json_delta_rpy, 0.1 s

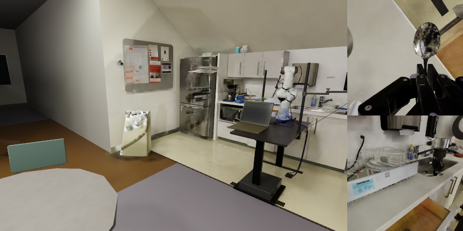R 416 154 95, -2 1 -100, -76 65 2, 11. Camera -3007 -694 587, 71 67 -23, 69 -73 0

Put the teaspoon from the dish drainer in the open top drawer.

{"arm": {"position": {"x": -11.8, "y": 25.2, "z": -3.8}, "rotation": {"roll": 0.0, "pitch": 0.0, "yaw": 1.3}, "grip": 0.00}}
